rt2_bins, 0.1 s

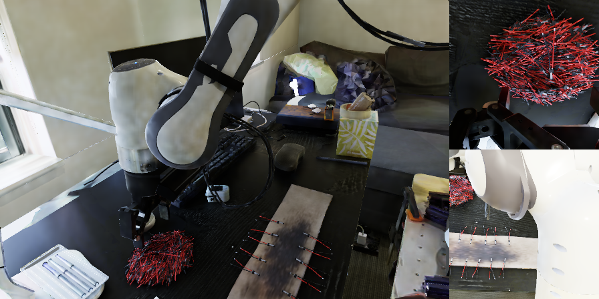R 572 274 68, 7 0 -100, -17 99 -1, 87. Camera 158 611 497, 50 -75 -44, -84 -54 -5

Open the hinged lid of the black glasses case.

0 128 128 128 128 128 128 1
